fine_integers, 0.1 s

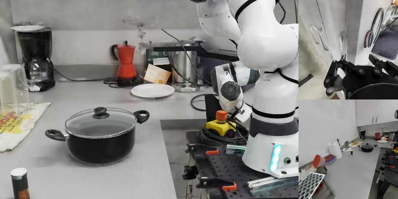R -54 -548 -4, -24 -75 -61, -1 -63 78, 88. Camera 392 891 577, -5 -95 -32, -100 6 0
-5387,-54796,-400,22369,-1381,-2692,8783

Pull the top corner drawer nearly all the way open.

-5907,-56197,-1489,22248,-1389,-2693,8784
